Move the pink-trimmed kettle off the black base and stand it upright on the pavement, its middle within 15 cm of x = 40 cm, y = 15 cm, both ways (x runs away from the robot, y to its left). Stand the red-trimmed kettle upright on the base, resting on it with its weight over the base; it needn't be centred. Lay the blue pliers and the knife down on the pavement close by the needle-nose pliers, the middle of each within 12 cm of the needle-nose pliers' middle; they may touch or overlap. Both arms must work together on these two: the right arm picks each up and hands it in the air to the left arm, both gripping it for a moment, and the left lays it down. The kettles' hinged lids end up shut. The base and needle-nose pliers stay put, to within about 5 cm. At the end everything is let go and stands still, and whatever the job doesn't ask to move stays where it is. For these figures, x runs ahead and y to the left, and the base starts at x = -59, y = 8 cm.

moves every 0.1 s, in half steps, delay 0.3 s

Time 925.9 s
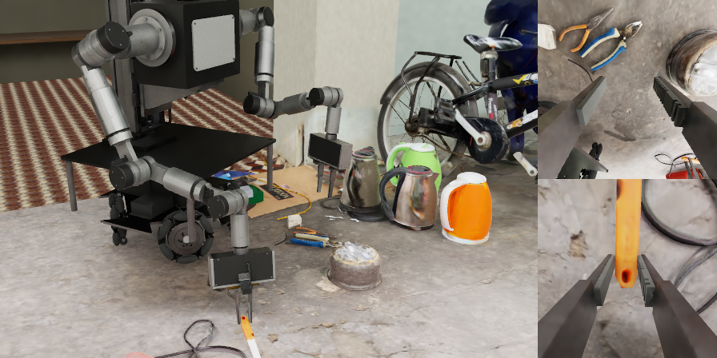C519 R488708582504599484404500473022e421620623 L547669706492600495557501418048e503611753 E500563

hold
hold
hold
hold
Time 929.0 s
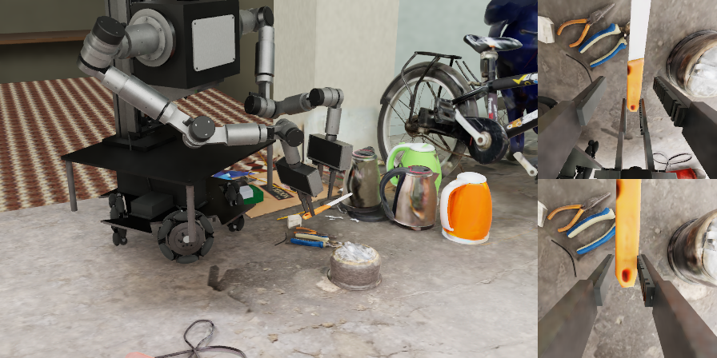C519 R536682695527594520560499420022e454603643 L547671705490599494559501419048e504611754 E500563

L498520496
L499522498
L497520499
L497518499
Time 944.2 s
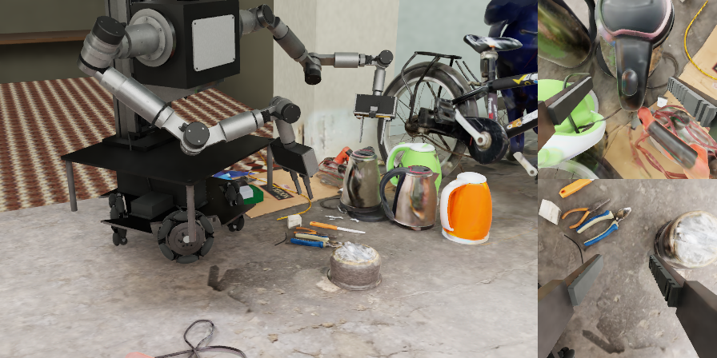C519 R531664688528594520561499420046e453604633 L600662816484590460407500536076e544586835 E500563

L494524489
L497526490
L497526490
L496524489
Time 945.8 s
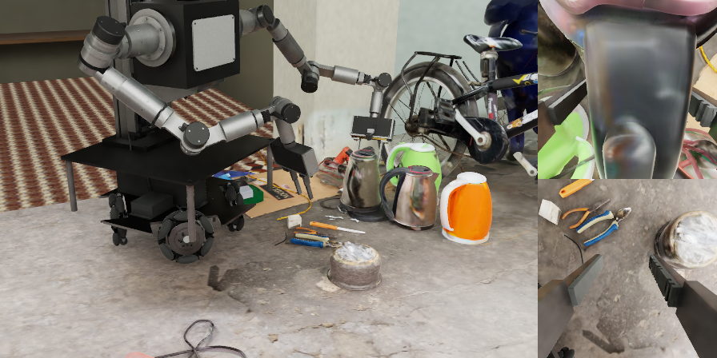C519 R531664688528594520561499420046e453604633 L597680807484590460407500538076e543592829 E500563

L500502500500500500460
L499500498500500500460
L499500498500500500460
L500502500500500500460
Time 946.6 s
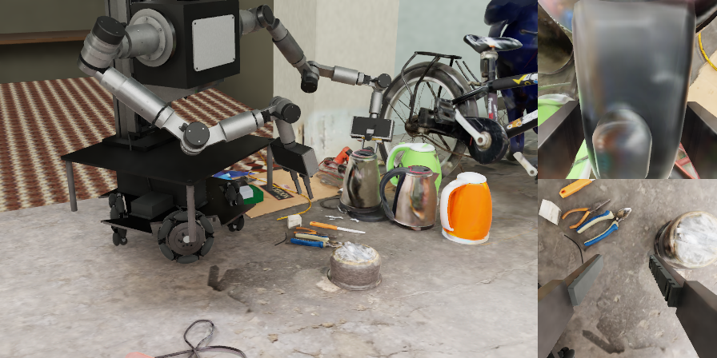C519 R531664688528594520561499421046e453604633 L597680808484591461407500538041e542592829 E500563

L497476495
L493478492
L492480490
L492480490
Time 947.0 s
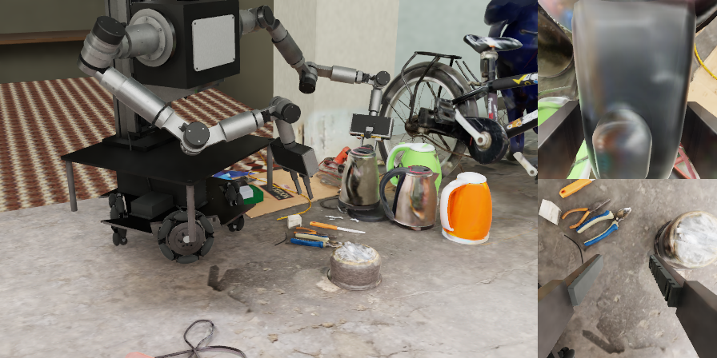C519 R531664688528594520561499420046e453604633 L595677807483590461408499538041e541593830 E500563

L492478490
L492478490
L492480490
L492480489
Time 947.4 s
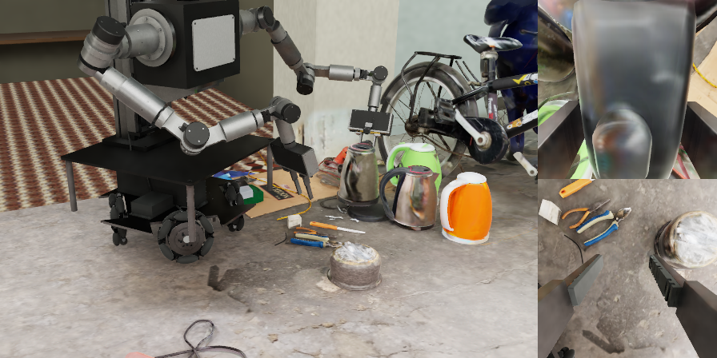C519 R531664688528594520561499420046e453604633 L594672805483590461408499538041e538595832 E500563

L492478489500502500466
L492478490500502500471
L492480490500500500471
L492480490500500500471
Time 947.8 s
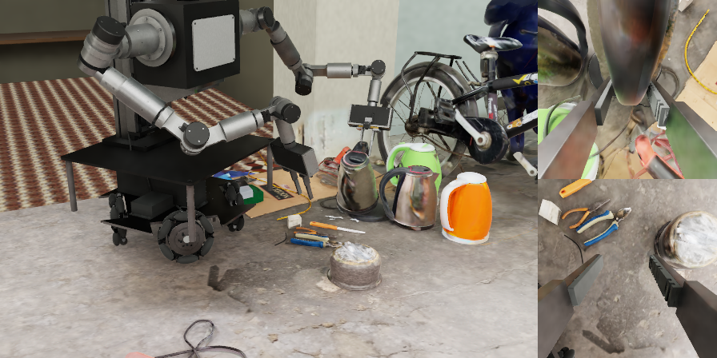C519 R531664688528594520561499420046e453604633 L593665801483590460408500539030e537595833 E500563

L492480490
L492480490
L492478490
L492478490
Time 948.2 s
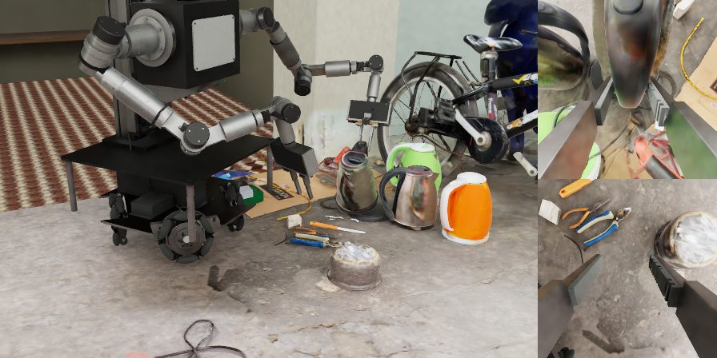C519 R531664688528594520561499420046e453604633 L591662800482590461408499538030e536596833 E500563

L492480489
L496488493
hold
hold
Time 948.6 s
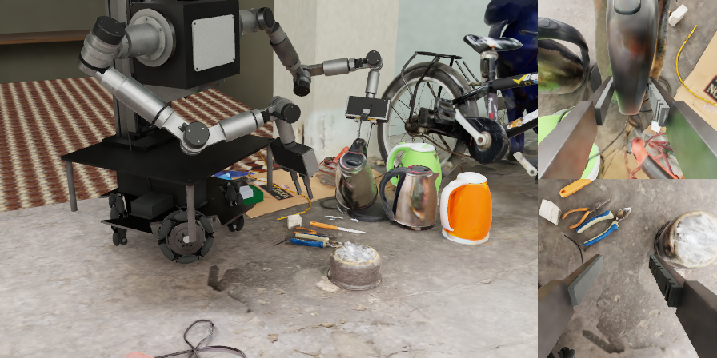C519 R531664688528594520561499420046e453604633 L589657798482590461408499538030e535597833 E500563

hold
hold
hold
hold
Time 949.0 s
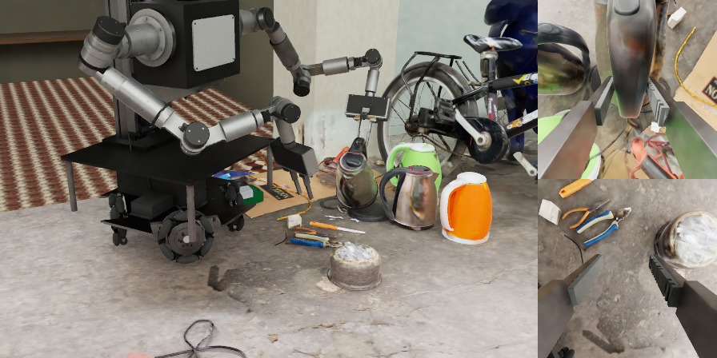C519 R531664688528594520561499420046e453604633 L589656797482590461408499539030e535597833 E500563

hold
L492498493
L482492487
L481492485500504500490
L481492483
L483492482
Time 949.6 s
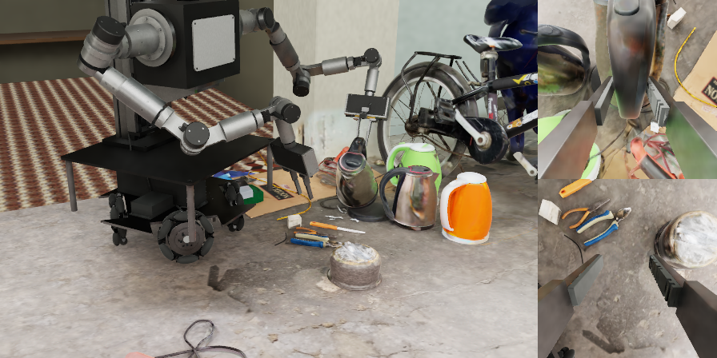C519 R531664688528594520561499420046e453604633 L588655796483591461408499538030e534597833 E500563

L483494482500502500490
L485494481
L486494478500504500490
L486496478500500500490
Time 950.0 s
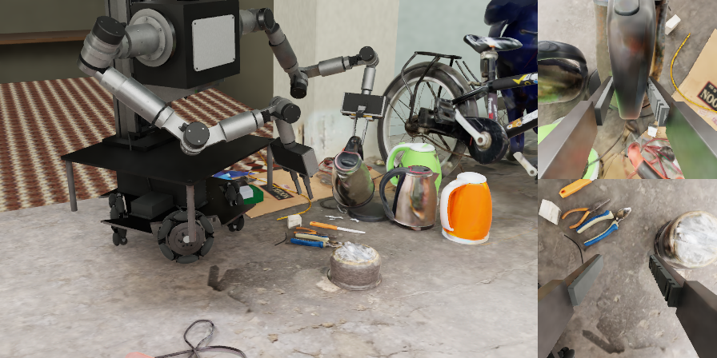C519 R531664688528594520561499420046e453604633 L584653792482591462408499540030e532599833 E500563

L488496477
L489496476500494500490
L489496476500490500490
L489498476500492500490
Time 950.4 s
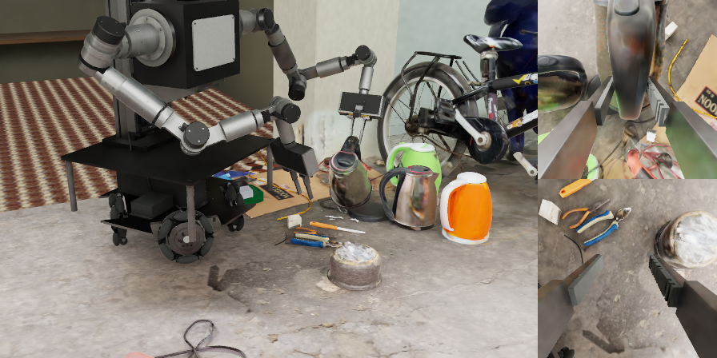C519 R531664688528594520561499420046e453604633 L581652788482591462409499541030e531601832 E500563

L489498476500492500490
L491498475500492500490
L491500475500492500490
L491500475500492500490
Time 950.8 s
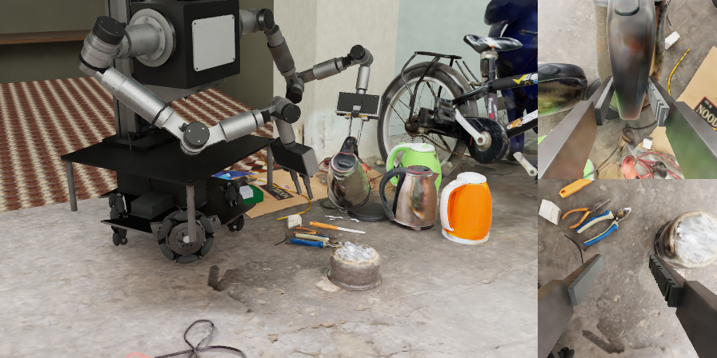C519 R531664688528594520561499420046e453604633 L578651782484591461406498535030e529604829 E500563

L494500476499492498490
L494500476499492498490
L493500474500492500490
L495500473500494500490
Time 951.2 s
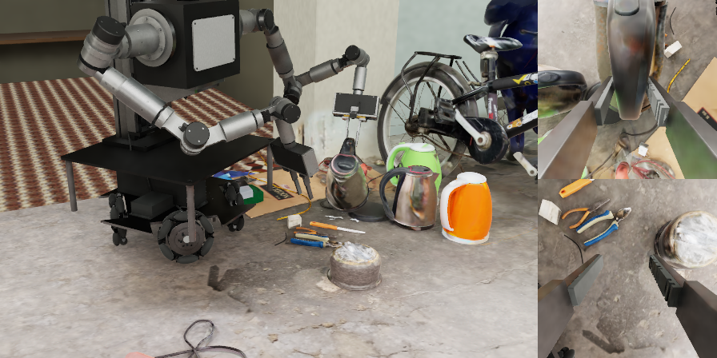C519 R531664688528594520561499420046e453604633 L576651777486591460404498529030e526606827 E500563

L495500473500494500490
L495500473500492500490
L497500474500492500490
L499502485
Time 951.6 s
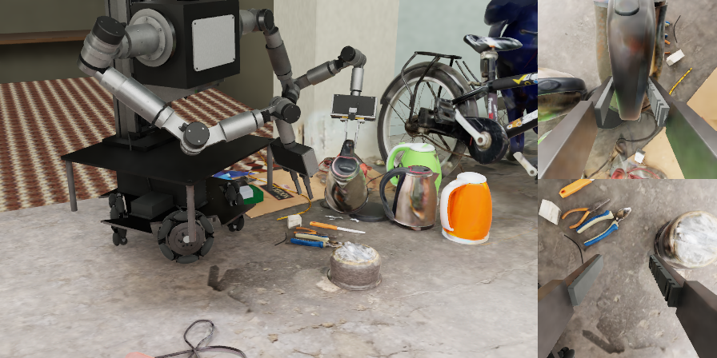C519 R531664688528594520561499420046e453604633 L575651771489591460403498523030e525609824 E500563

L500502487499496498490
L498500483499494498490
L498500483500494500490
L499502485
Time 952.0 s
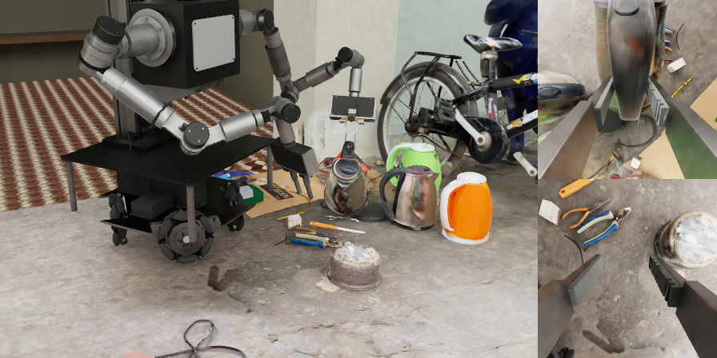C519 R531664688528594520561499420046e453604633 L574651767491591459402499518030e524611821 E500563

L499500485500496500490
L499500485500494500490
L500502488
L500502488499496498490
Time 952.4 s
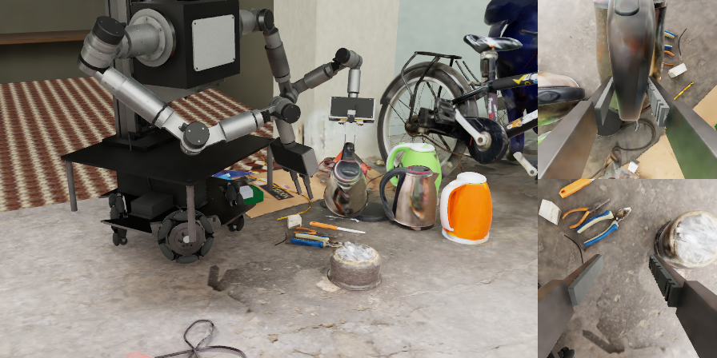C519 R531664688528594520561499420046e453604633 L573651764492591459401498515030e523612819 E500563

L501500490
L501500490500496500490
L501500490
L501500490
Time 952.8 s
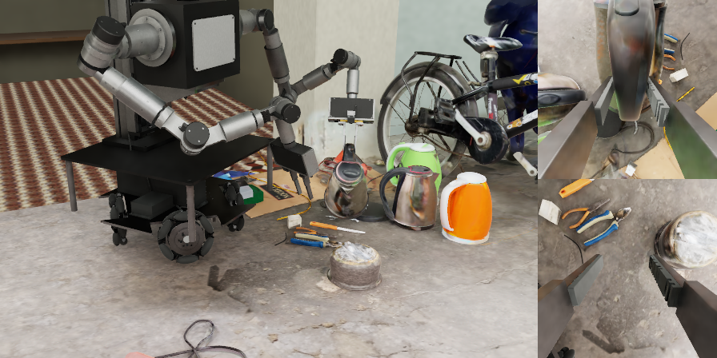C519 R531664688528594520561499420046e453604633 L573651761494591459401499512030e522613817 E500563

L500502491500496500490
L501502493
L502500492
L501500490500496500490
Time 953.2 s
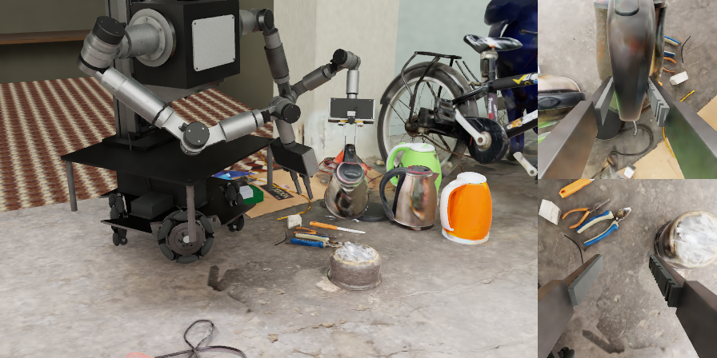C519 R531664688528594520561499420046e453604633 L573651759495591459400499510030e522613816 E500563

L501500490
L502500492499498498490
L502500492499496498490
L501502493
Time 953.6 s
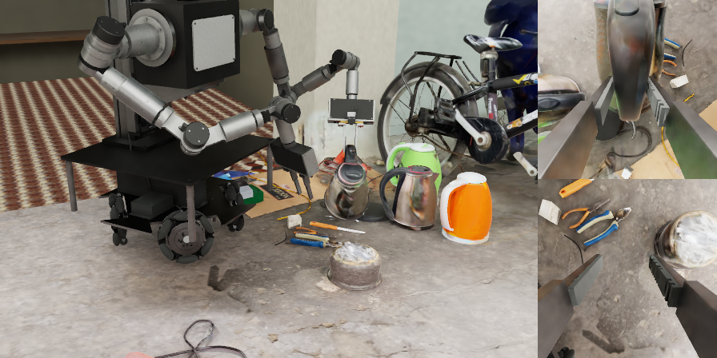C519 R531664688528594520561499420046e453604633 L573651757495591459400498507030e522614814 E500563

L500502496
hold
hold
hold
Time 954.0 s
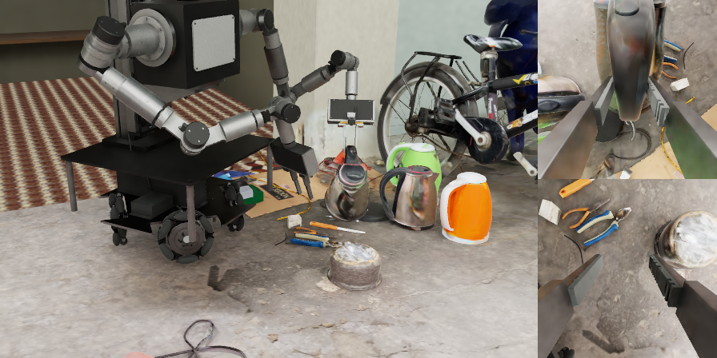C519 R531664688528594520561499420046e453604633 L573651756497591459400499505030e522614813 E500563

L506502494e504500495
L519504481496494502490e510500485
L534506463495488503490e518498474
L549510444493484504490e526496461
L560512426492480507490e534492450
L568510413490478508490e538488440
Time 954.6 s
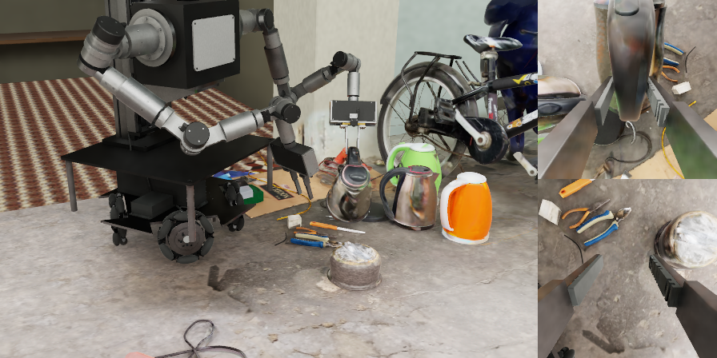C519 R531664688528594520561499420046e453604633 L576652753497590457400498502030e523614811 E500563

L574508402491478505490e541482432
L575506395493478504490e543476429
L572504390495480503490e545468423
L569500389496482502490e544462421
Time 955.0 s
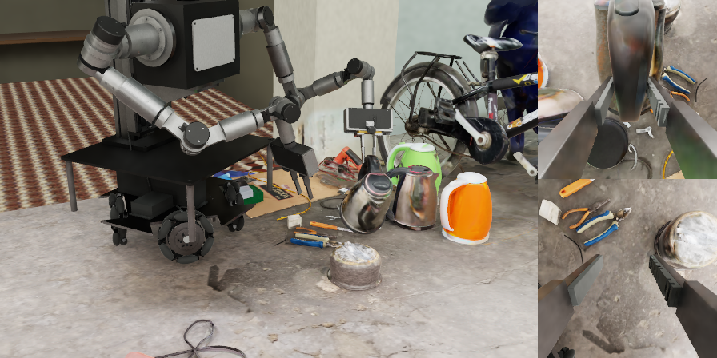C519 R531664688528594520561499420046e453604633 L591655734501587452402492484030e531611798 E500563

L566494387497484499490e542454422
L561486391500486496490e538450427
L554484402502488495490e532448430
L546480413501490493490e527448437
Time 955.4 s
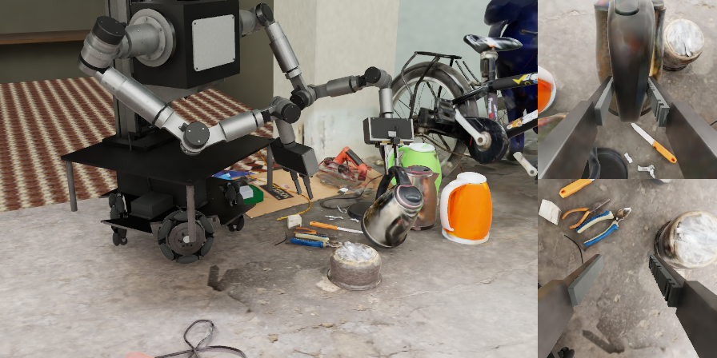C519 R531664688528594520561499420046e453604633 L604657714506587450405489471030e539604784 E500563

L542476422502490492490e522450445
L536476437502492492490e517452452
L528476451501496490490e511462462
L520482466502498492490e508472473
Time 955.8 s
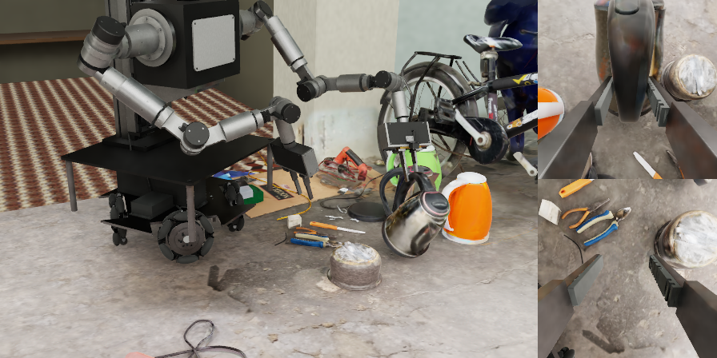C519 R531664687528594520561499420046e453604633 L616654694514587452408493462030e546593769 E500563

L514490481e505480484
L505496493e503492494
L501496497
hold
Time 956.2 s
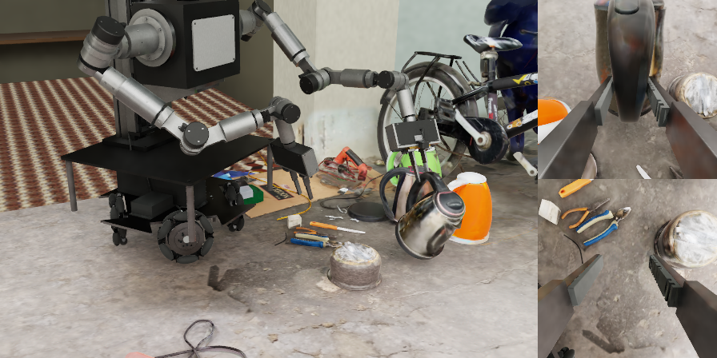C519 R531664687528594520560499420046e453604633 L621650684520587454409499459030e548586762 E500563

hold
hold
L503512501
L501524502
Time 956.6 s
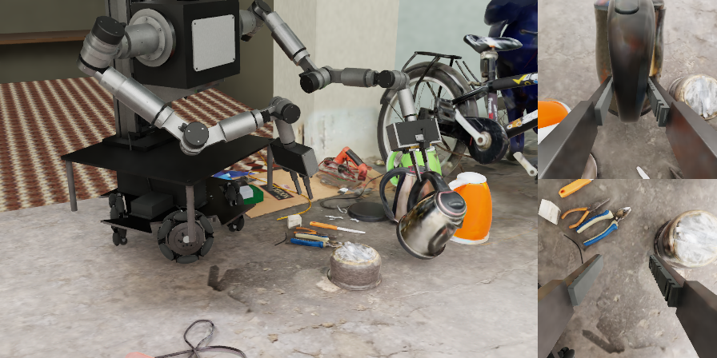C519 R531664687528594520560499420046e453604633 L621650684520587454409499459030e549585761 E500563

L499528503
L498528501
L498526501
L499526503
L496524509
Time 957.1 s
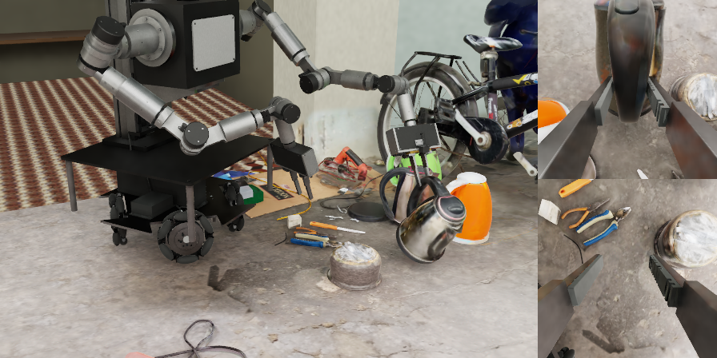C519 R531664687528594520560499420046e453604633 L621655684520587454409499459030e548586761 E500563

L493520516
L491516521
L490514524
L490514524
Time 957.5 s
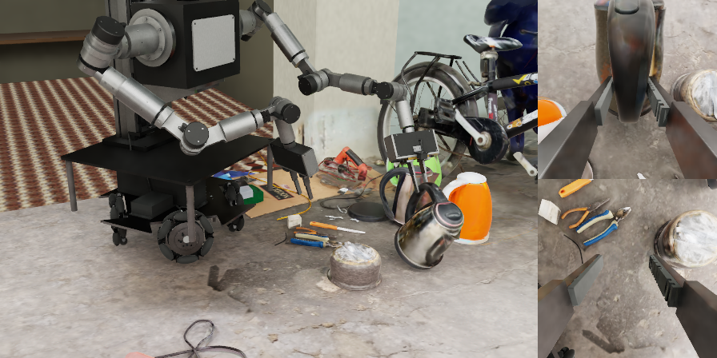C519 R531664687528594520560499420046e453604633 L620659685520587454409499459030e547588762 E500563

L490512524
L488512525
L488514525
L488514525
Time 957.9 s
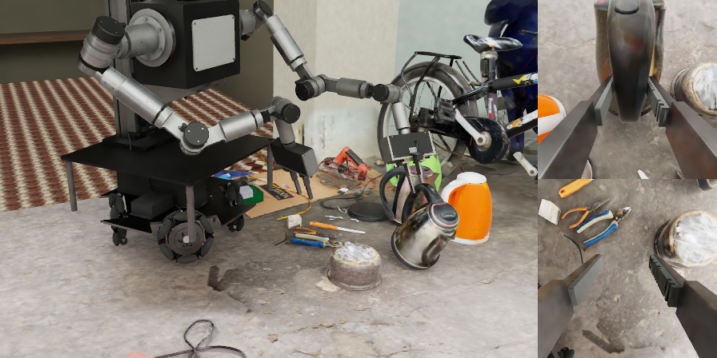C519 R531664687528594520560499420046e453604633 L618661689520586453409499459030e545593766 E500563

L488514525
L488514525
L489514526
L488516527
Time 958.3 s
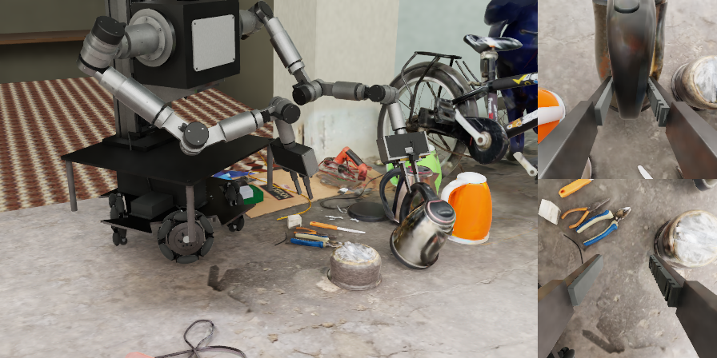C519 R531664687528594520560499420046e453604633 L616663694520586453409499459030e542599771 E500563

L487516526
L487514523
L490514524
L490516524
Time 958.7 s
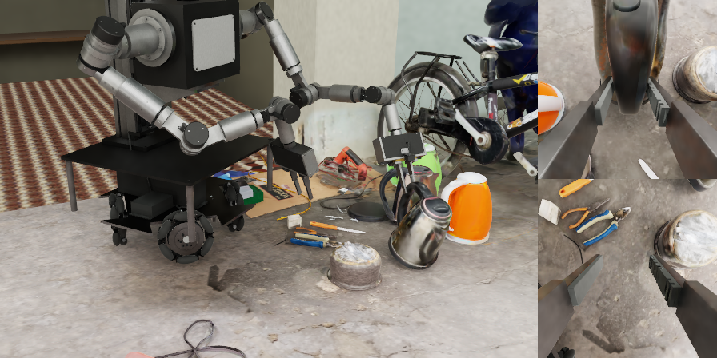C519 R531664687528594520560499420046e453604633 L614665699520586453409499459030e540602775 E500563

L488516525
L488518525
L490518524
L489516522
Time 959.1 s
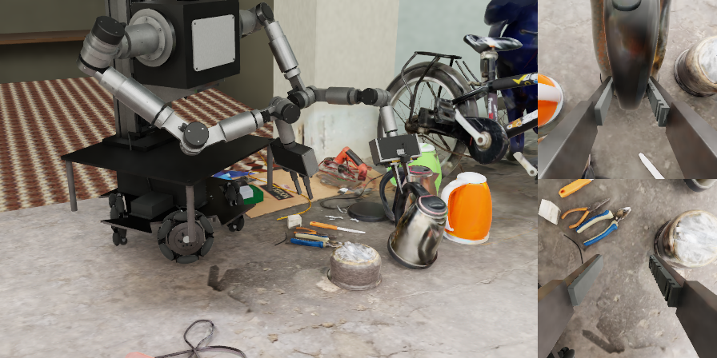C519 R531664687528594520560499420046e453604633 L612668704520586453409499459030e537605778 E500563

L489516522
L489518522
L487520523
L489518522
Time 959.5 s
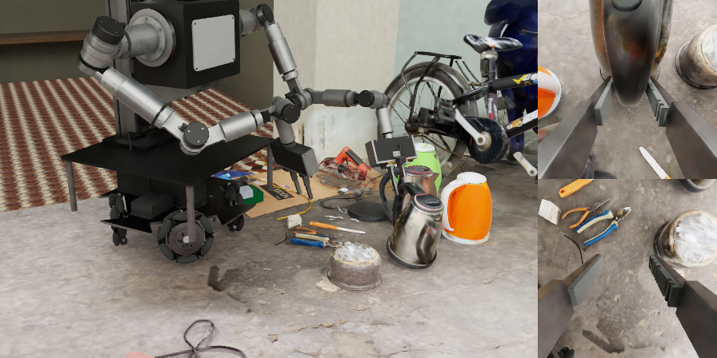C519 R531664687528594520560499420046e453604633 L610671709520586453409499459030e534608783 E500563

L489518522
L491520521
L490522519
L490520519
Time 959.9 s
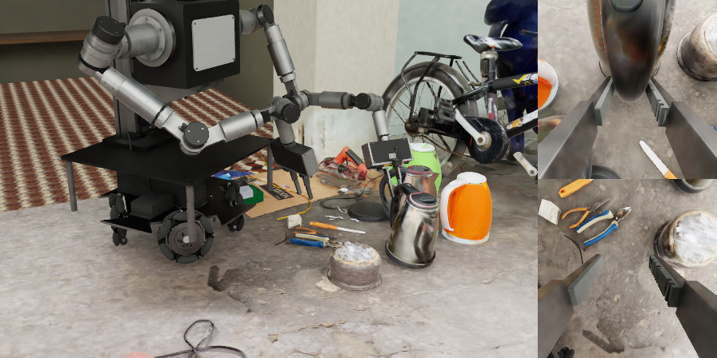C519 R531664687528594520560499420046e453604633 L608674713520586454409499459030e532611786 E500563

L490522519
L490522519
L492522518
L493522516
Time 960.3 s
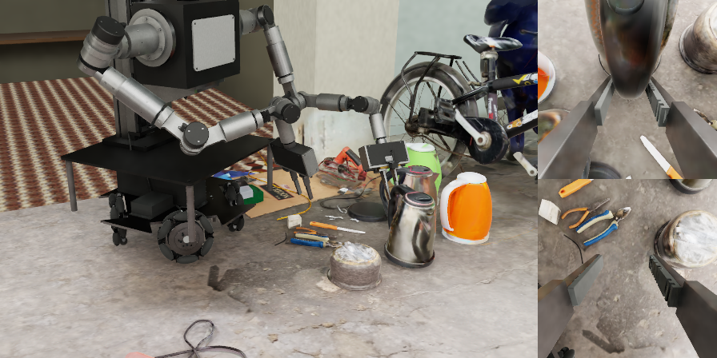C519 R531664687528594520560499420046e453604633 L606678718520586454409499459030e529613789 E500563

L493522516
L492520514
L493516513
L497510506
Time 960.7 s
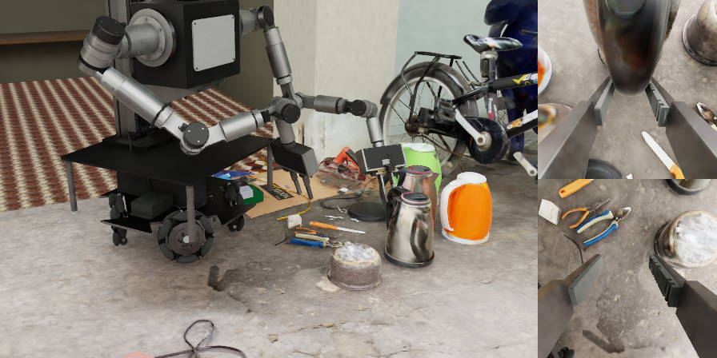C519 R531664687528594520560499420046e453604633 L604682721520586453408500460030e527614792 E500563

L498504501
L498502501500498500537
L498502501500498500537
L499504503500500500530
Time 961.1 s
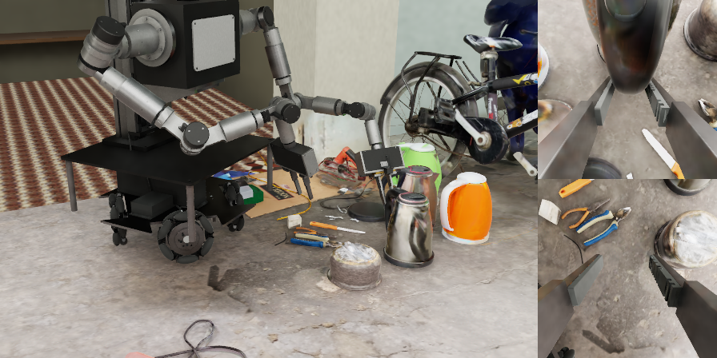C519 R531664687528594520560499420046e453604633 L604684722520586453408500460030e526614793 E500563

L499504503500500500517
hold
hold
hold
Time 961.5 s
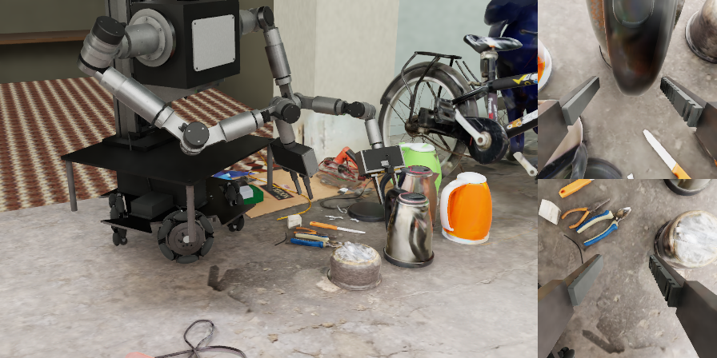C519 R531664687528594520560499420046e453604633 L604683722521586453409500459066e526614793 E500563

hold
L497490504
L494480510
L493478513
L494480515
L494480515
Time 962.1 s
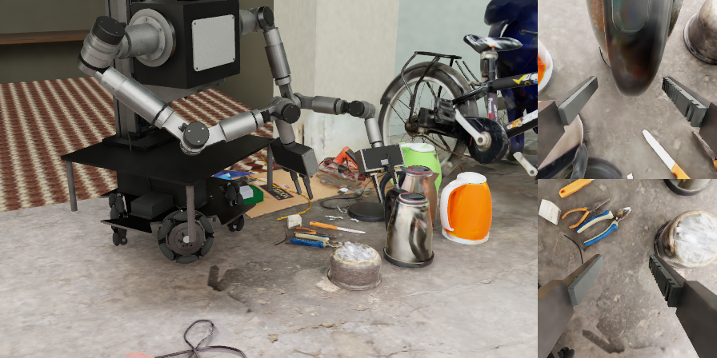C519 R531664687528594520560499420046e453604633 L604681722521586453409500459066e526615793 E500563

L493480513
L493480513
L493480513
L494480515501500502506
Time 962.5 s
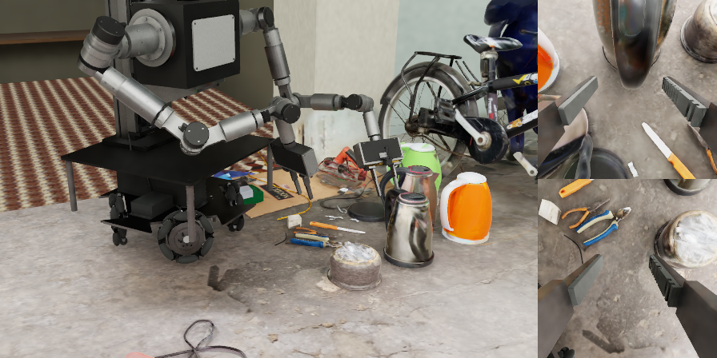C519 R531664687528594520560499420046e453604633 L603676725521586453409500459066e525615796 E500563

L494478515500500500506
L495478512500500500507
L495478512500500500505
L498488508
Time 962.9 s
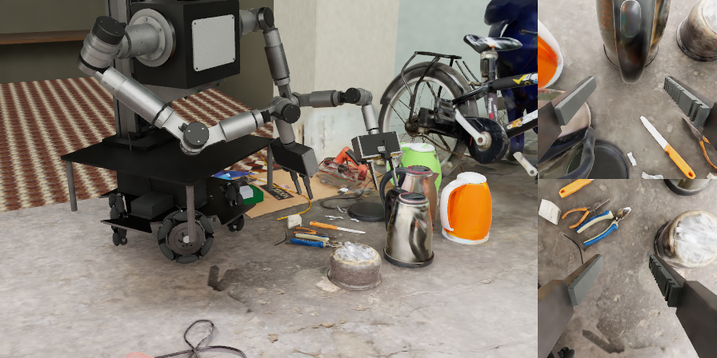C519 R531664687528594520560499420046e453604633 L602671728521586453409500459071e524615798 E500563

hold
hold
hold
L505500504501496502500e500502496
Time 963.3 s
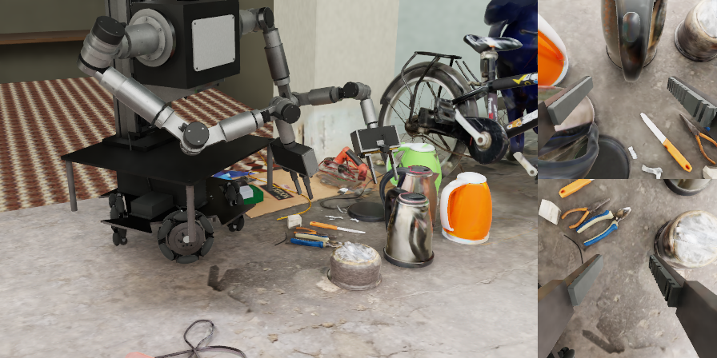C519 R531664687528594520560499420046e453604633 L601668730522586453409500459076e524615800 E500563

L519496514503484501500e499502485
L536490528505468502500e495504473
L544486542506454503500e490504462
L547482556505442504500e487506452
L545482569505434504500e485504447
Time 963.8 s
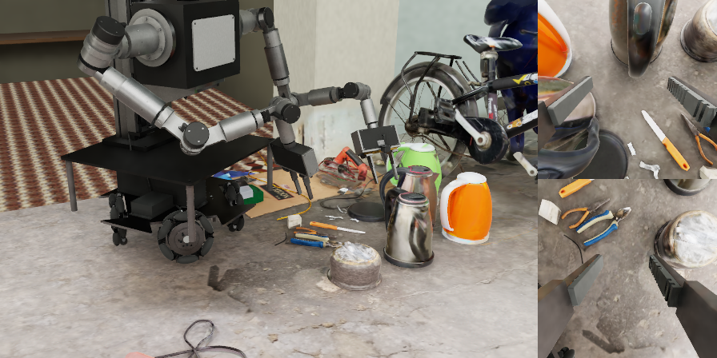C519 R531664687528594520560499420046e453604633 L604668734525587458415500447076e523616796 E500563

L534482575505432504500e485502444
L522482577502432504500e485500447
L510484572502434504500e485498451
L500488566502444504500e489496456
